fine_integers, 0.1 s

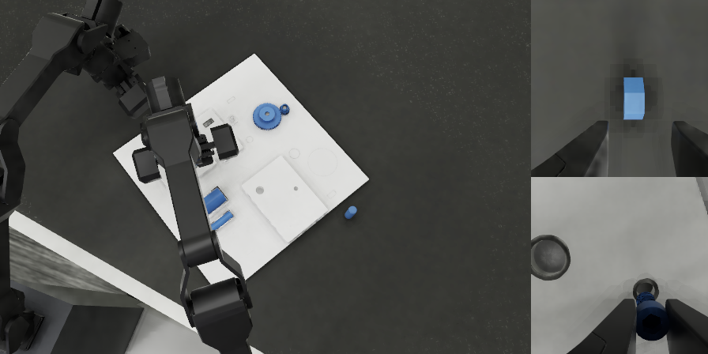R 407 63 57, 14 11 -98, 61 -79 -1, 9. L 514 237 61, 20 -12 -97, -52 -85 0, 23. Camera 185 -180 897, 27 11 -96, 34 -94 -1
40741,6261,5690,-29048,-9872,-2584,888,51430,23731,6116,29465,-8281,3552,2347

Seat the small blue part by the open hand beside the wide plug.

40739,6260,5675,-29050,-9872,-2580,320,51547,23704,5734,29559,-8275,3564,2342
